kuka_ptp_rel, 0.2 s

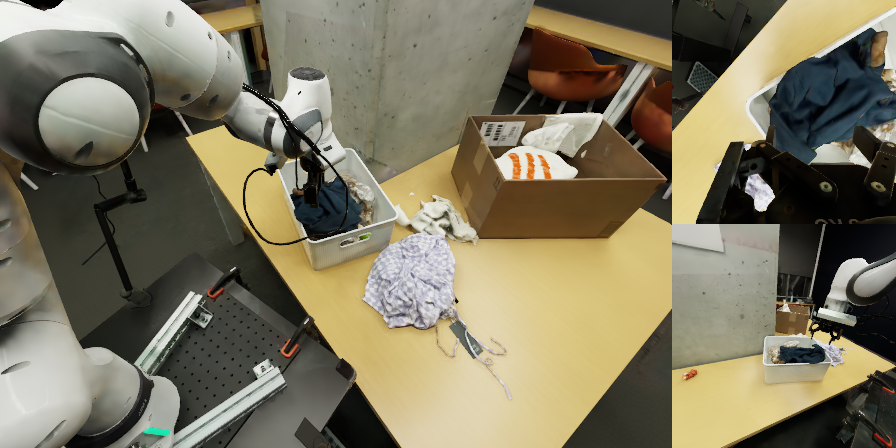R joints -10 19 14 -119 -4 141 68, 607 51 260, 7 5 -100, 87 49 9, 89. Camera 128 -386 866, 52 41 -75, 62 -79 0

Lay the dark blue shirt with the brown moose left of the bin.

PTP_REL {A1 0.12, A2 2.19, A3 -1.22, A4 -1.27, A5 -0.80, A6 3.72, A7 0.26}
